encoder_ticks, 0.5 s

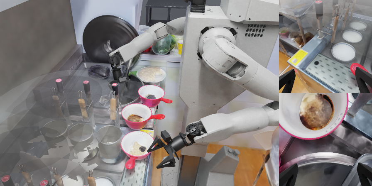R joints -60 -46 81 100 -7 -16 73, 485 -82 173, -25 35 -90, 86 52 -4, 89. L joints -59 -3 21 -138 22 13 -14, 237 428 192, 80 47 -38, 50 -86 0, 89. Camera 217 1082 982, 11 -82 -56, -99 -13 0
1365,1520,2973,3180,1970,1868,2880,89,1378,2009,2291,473,2297,2195,1887,89

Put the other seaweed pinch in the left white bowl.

1370,1538,2928,3086,1972,1791,2857,90,1378,2009,2291,473,2297,2195,1887,89
